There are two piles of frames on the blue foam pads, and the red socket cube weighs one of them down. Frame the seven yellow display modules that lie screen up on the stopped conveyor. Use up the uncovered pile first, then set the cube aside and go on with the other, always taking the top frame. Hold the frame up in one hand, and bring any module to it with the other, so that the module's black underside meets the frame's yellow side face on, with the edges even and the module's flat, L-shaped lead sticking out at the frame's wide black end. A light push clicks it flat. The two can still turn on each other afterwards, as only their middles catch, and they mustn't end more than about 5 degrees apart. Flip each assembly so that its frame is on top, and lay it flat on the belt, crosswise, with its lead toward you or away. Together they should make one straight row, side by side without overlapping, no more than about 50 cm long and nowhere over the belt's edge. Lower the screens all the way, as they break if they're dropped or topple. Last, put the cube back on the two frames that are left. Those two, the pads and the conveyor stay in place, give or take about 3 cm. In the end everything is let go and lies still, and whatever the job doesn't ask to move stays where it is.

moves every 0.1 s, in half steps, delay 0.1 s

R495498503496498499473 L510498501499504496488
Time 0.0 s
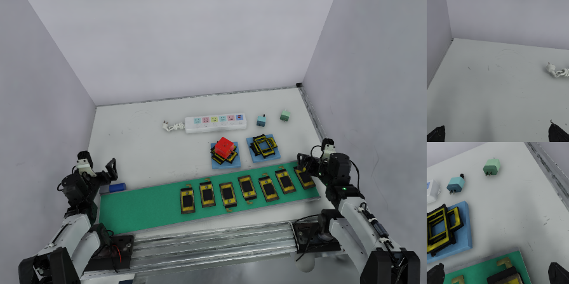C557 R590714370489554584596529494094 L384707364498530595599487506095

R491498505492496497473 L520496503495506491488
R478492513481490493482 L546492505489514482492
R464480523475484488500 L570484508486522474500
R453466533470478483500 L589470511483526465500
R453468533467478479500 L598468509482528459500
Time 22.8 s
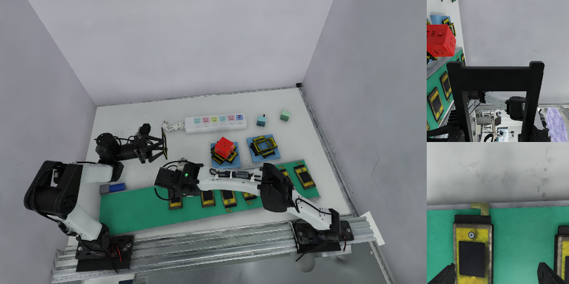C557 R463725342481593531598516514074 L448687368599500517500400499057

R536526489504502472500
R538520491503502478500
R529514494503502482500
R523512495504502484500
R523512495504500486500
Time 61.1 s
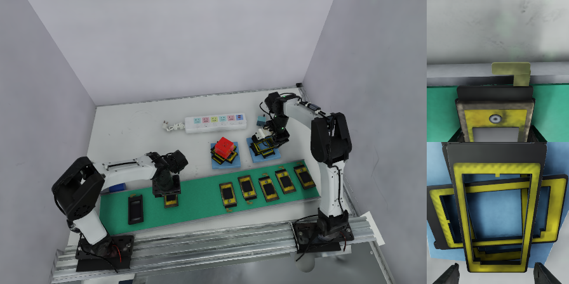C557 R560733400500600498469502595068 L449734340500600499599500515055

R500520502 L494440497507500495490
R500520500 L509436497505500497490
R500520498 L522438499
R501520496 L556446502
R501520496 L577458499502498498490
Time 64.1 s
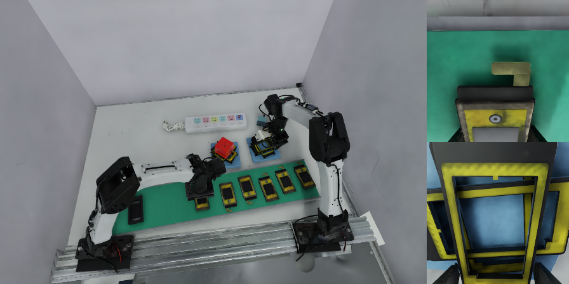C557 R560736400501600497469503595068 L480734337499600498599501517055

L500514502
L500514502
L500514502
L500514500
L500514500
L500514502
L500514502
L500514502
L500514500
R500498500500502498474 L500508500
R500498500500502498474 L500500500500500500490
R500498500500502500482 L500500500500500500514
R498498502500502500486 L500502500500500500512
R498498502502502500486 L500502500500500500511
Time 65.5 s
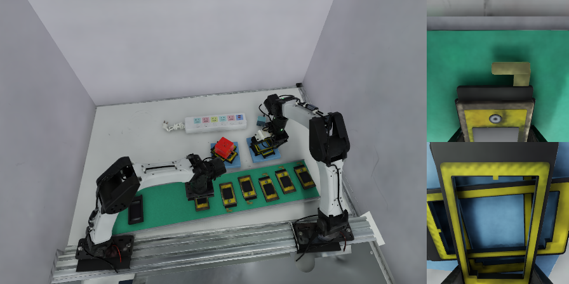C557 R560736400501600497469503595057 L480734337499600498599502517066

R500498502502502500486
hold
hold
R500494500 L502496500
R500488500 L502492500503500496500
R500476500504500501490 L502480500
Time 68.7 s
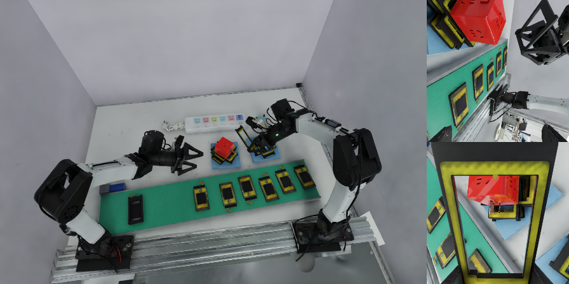C557 R530711379429571495547552571057 L479703362593536512534407512082

R422430480473522557490 L509392532526510435500
R422428480471520556490 L517396521526508445500
R423426476471518556490 L525404512527508455500
R424422479471516556490 L525414506525506469500
R424420479471514556490 L523420506524504477500
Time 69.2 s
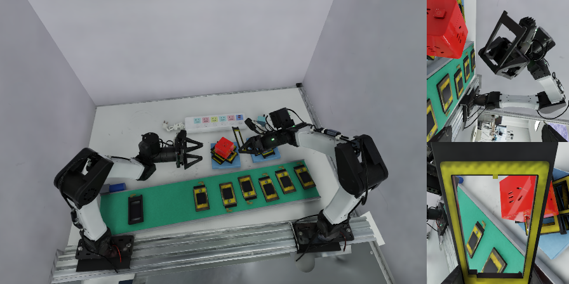C557 R520707374414551497544576548057 L482698368599510513509401510082

R427416477469512556490 L518426503523504483500
R427414475470510554490 L512434502520502485500
R427410473470508554490 L506446503518502489500
R427408471470506554490 L503448505516500488500
R430410469468506552490 L503450505516500490500
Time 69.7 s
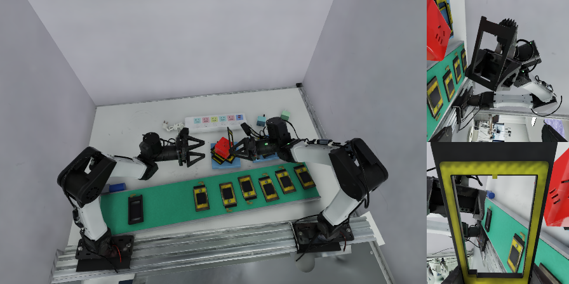C557 R508701368404526499526595519057 L484694368599505512504400507082

R434420470469504548490 L503450505516500490500
R450438480476504537490 L503454505516500490500
R457448490485504530490 L502462502513500492500
R462456496493504523490 L500472498509500495500
R462464496495504519490 L498482498505500497500
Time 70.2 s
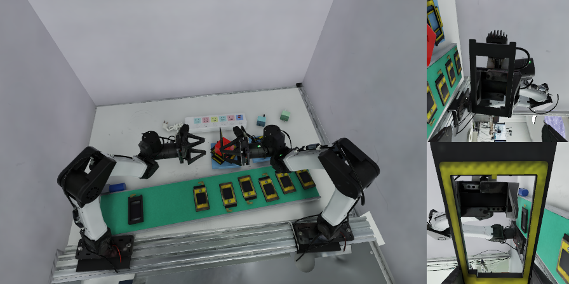C557 R499693363400508497508600500057 L485690369599501512501400502082

R464472497498504516490 L498486498
R468470499500504514490 L498488498
R475470504506504513490 L498492498
R475470504508502513490
R473472506510502512490
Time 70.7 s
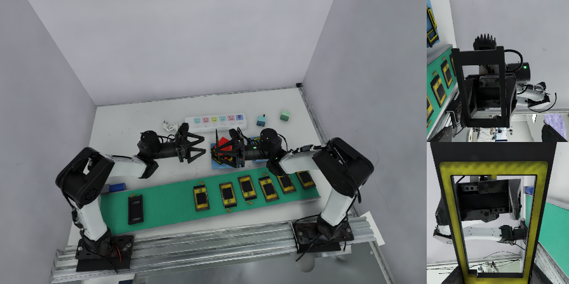C557 R495692362400505498506600493057 L484688369599499512499400500082

R469472505510502512490 L500506500
R467468505512502512490 L500506500
R473466508512502512490 L500506500
R478466509514502512490 L500506500
R482466510514502512490 L500506500
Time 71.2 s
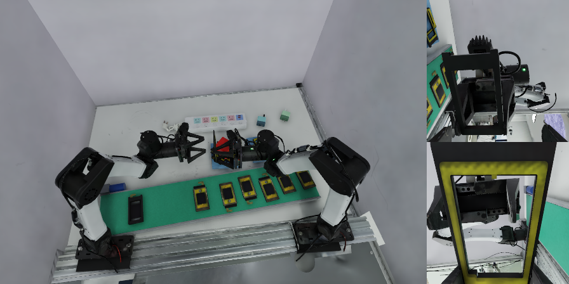C557 R493693361400505498506600492057 L484688369599499512499400500082

R483466508514502512490 L500506500
R485468508515502510490 L500506500
R485468508515500510490 L500504500
R487470506513500510490 L500506500
R491480505511500508490 L500504500
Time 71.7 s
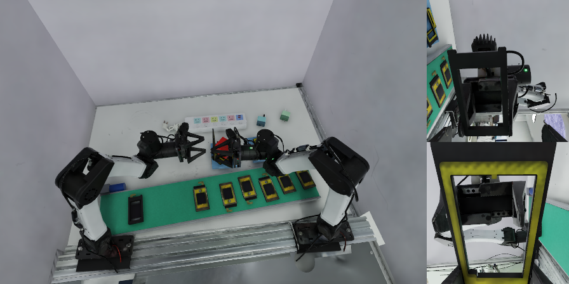C557 R492690362400502498502600495057 L484688369599499512499400500082

R496490501505500505490 L500506500
L500506500
L500506500
L500504500
L500504500
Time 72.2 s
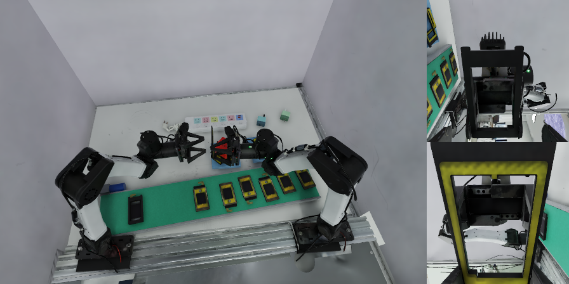C557 R491689362400500498500600498057 L484688369599499512499400500082

L500504500
R497502493 L505506497500502502500
R494502489500498498490 L507506491
R489502480500496498490 L512506486498504502500
R489502478500494498490 L513506484498506502500
R491502480 L510508485
R492502483498496498490 L510506487
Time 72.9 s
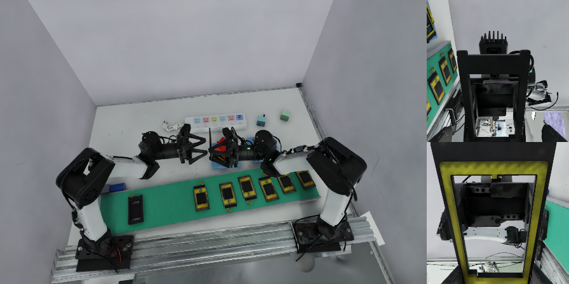C557 R489689359400500496500600499057 L486688367600499509499400500082

R494502485498496498490 L510506487500504502500
R496502487 L510506487
R496502487498496498490 L510506489
R496502487 L507506491500502502500
R497502491 L505506493
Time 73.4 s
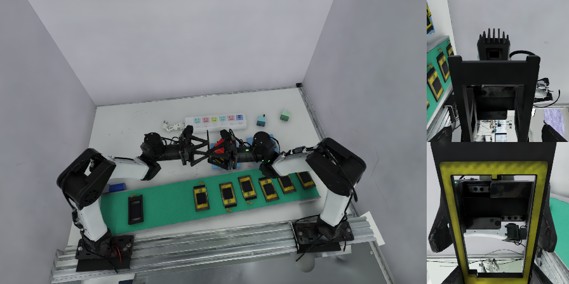C557 R488689357400500494500600499057 L488688364600499507499400500082

R499502494 L503506496
L500506500
L500506500
L500506500
L500506500
L500504500
L500504500
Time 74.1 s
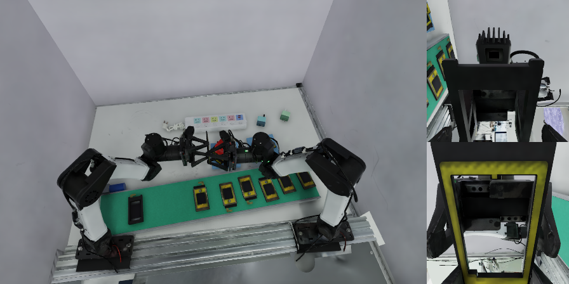C557 R487689356400501493501600498057 L489688364600500506500400501082

hold
R502496498
R502494498
R502494498
R502494498
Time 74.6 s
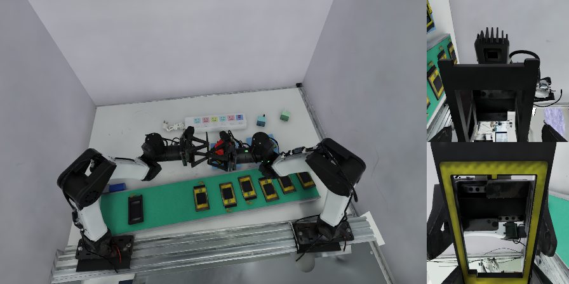C557 R487690356400502493502600497057 L489689364600500506500400500082

R502494498 L500500500500500500460
R502496498 L500500500498500500460
L500500500498500500472
L500500500498500500486
L500500500498500500486
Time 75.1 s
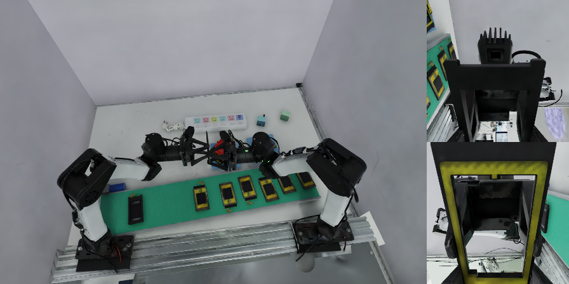C557 R488689356400501493501600498057 L489689364600500506500400500056

L500500500498500500486
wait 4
R500500500500500500516
R500500500500500500516
R500500500500500500513
hold
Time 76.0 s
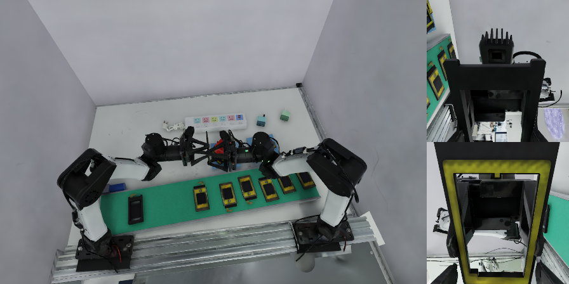C557 R488689356400501493501600498071 L489689364600500506500400501056

R500504500
hold
R506504503
R511504508500498500500
R527506512 L486500500
R540506516500496498500 L473500502502498500490
R541514510499496490500 L445500506
R534518503503496482500 L420492508504494499490
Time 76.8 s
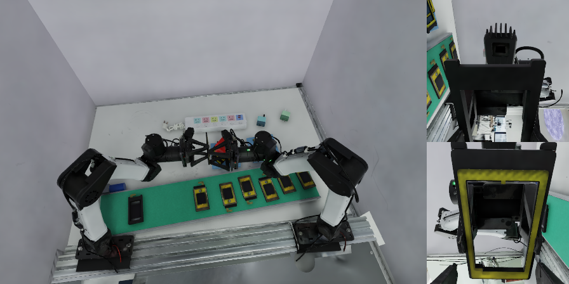C557 R490689358400501493501600498071 L488690363600501507501400503056

R521522493501496480500 L417478512507494495490
R510538487500496470500 L412468509511496494490
R500554486497496463500 L415466501511498494490
R494562485498496457500 L407474498509500495490
R488554486500496458500 L401476499509498495490
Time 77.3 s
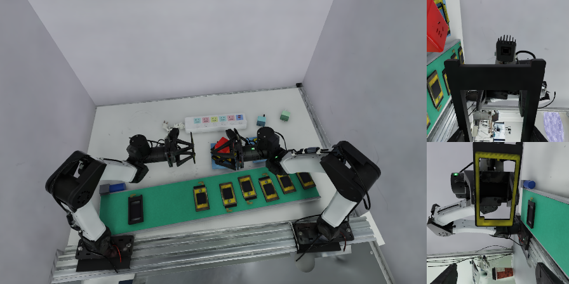C557 R494691357401512492512599501071 L473691366599502512501400504056

R484548485503498456500 L403476500509498495490
R486548486503498456500 L406478496509500497490
R488552484503500452500 L406480496509500497490
R490556482503500450500 L404480494509500497490
R494550485503500454500 L422484492506502499490
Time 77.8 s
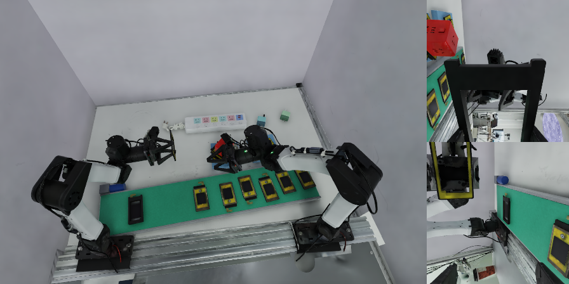C557 R490698354407534491534594504071 L454690368598500518500400503056

R494554485503500450500 L439486489506504499490
R494562485504500446500 L453484487506504499490
R491572480505500438500 L470488485506504499490
R491586478502498434500 L479490489
R497598477501500427500 L489488490
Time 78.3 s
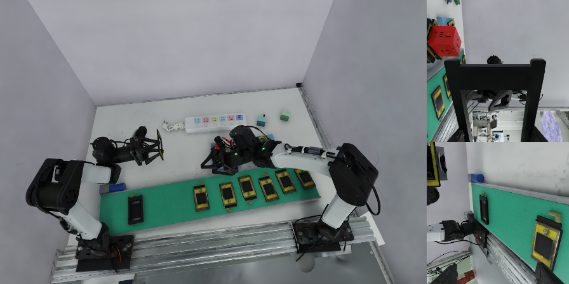C557 R486703350419559493558581511071 L444689368598499519499400502056

R503598478501502427500 L493488493
R507594479503502426500 L493490495
R509588477505502428500 L492492497
R511586477505500426500 L494496499
R515586478505502426500
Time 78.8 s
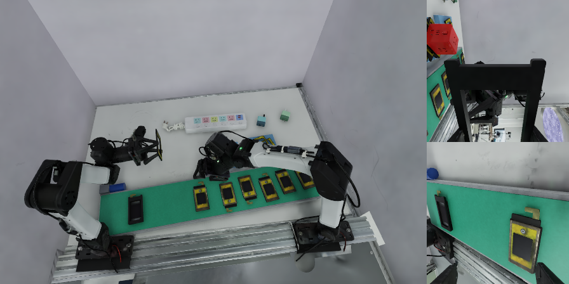C557 R481713347441581495580559514071 L443688367598498518498400500056

R517582478505502428500
R523578479502502432500
R531566482501504439500
R535558485500504445500
R536550487501506452500
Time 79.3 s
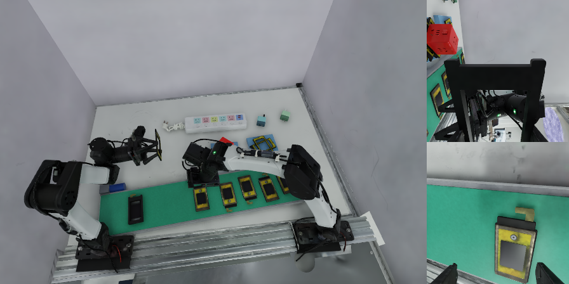C557 R478723343470595498594530519071 L443688367598498518498400500056

R532546487501506456500
R531544484500506458500
R532540487500506462500
R532540487499504464500
R534538487499504464500
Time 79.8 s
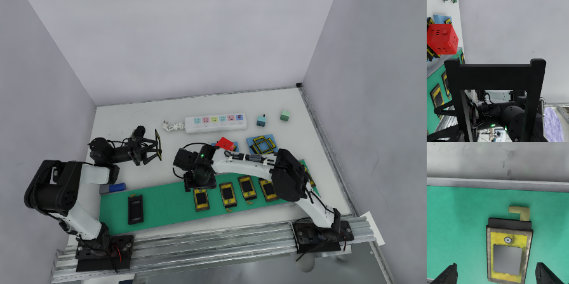C557 R477726342482598500597518519071 L443688367598498518498400500056

R532534491498504469500
R532530491500504474500
R533528493499506478500
R531524495499506480500
R527524494499504482500
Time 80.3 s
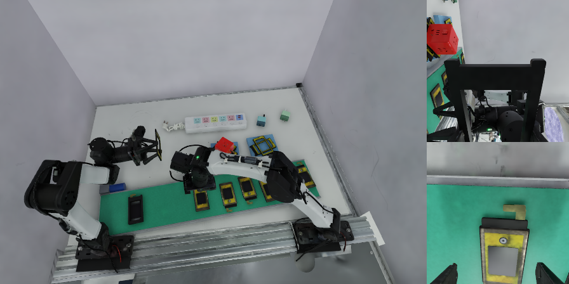C557 R478727341488599501598511519071 L443688367598498518498400500056

R527524494499504482500
R523522493498504484500
R519516495498502488500
R510506498499502494500
R504498501
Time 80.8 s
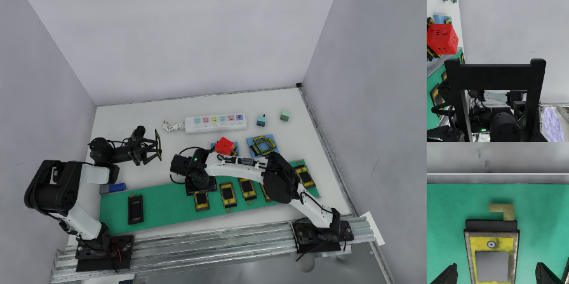C557 R481731340496600500598504517071 L443688367598498518498400500056

R500494502
R498496502
R498496502
R498496502
R498496502
R498496502
R498496502
R498496500
hold
R498498500
R496500499
R494508497498500498500
R491514495
R489522494499500496500
R491534493497500493500
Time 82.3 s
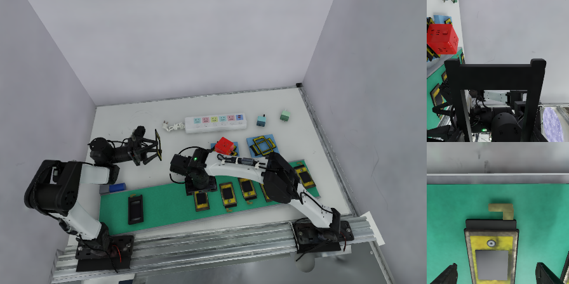C557 R480730341495600501598505517071 L443688367598499518498400500056

R497540491495500491500
R501542490496500489500
R503536490496500489500
R501530492497500491500
R503528492497500493500
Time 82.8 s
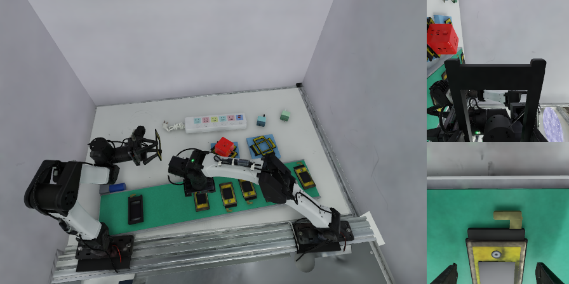C557 R479733341497600500599503517071 L443688367598499518498400500056

R505528491497498493500
R505524491497498493500
R505524491497500493500
R505524491497500493500
R505524491497500493500
R505524491497498493500
R505522493497498493500
R503516494
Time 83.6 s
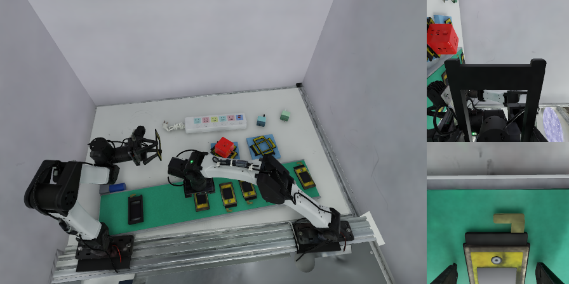C557 R479736340499600500599501517071 L443688367598499518498400500056

R503506496
R502504498
R502502498
R500502498
hold
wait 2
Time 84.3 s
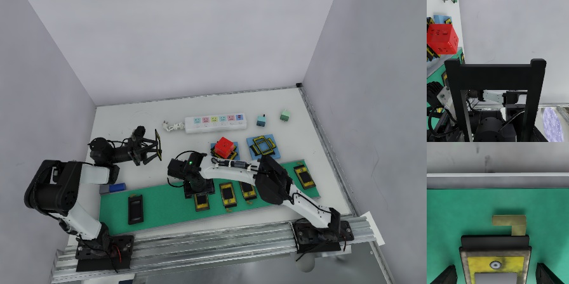C557 R479736340500600499599500517071 L443688367598499518498400500057

hold
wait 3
R500502498500500500469
R502502498500500500469
R502502498500500500480
R502502500500500500486
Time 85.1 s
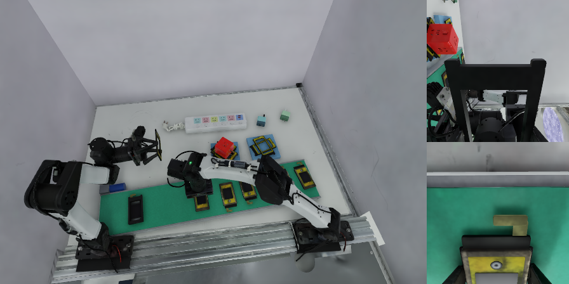C557 R479737340500600499599500517055 L443688367598499518498400500057

R502502500500500500486
R502502500500500500486
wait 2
R504498501
R504494499
R504482499502500502490
R504470499
R502456500
R502442500
R502430502501502508490
R499418508502502512490
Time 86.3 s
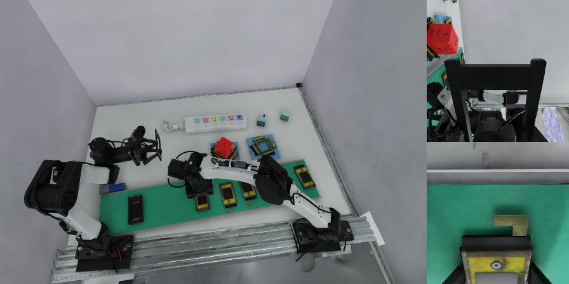C557 R480736339501600498599499517055 L443688367598499518498400500057

R497408520502502529490
R500396530500504540490
R506390541500506557490
R495386558502506569490
R488392567503508577490
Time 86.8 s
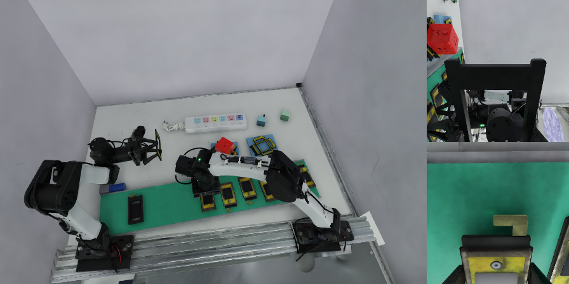C557 R487730339495600494599506515055 L443688367598499518498400500057

R478396567504506580490
R472402563504504581490
R473400561504502581490
R473396561506500584490
R472388563508500584490
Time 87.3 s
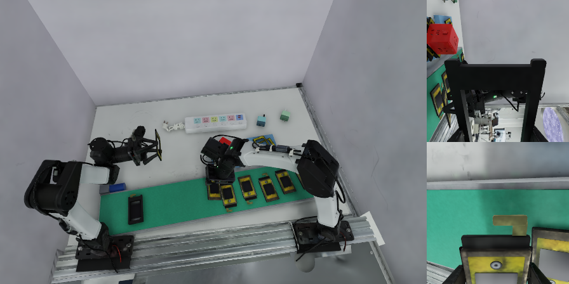C557 R493723346463593492593537507055 L443688367598499518498400500057

R474384563510500584490
R476380563510500584490
R479378562510500584490
R483376562512500585490
R485372560512502585490 L512500500
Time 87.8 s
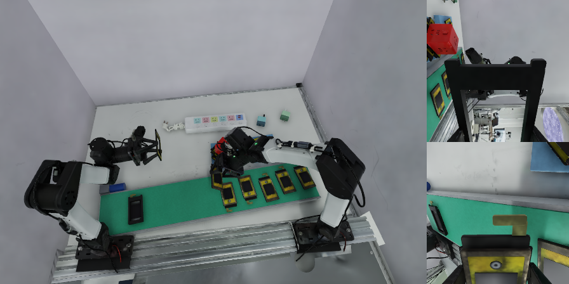C557 R496717354434574492575567500055 L443688367598499518498400500057

R489368559512502585490 L526500500500502500490
R489366557512502583490 L555500496500504500490
R492364555514500581490 L579498498500506500490
R491370547516498569490 L577496499
R494372542517498565490 L580494508504502501490
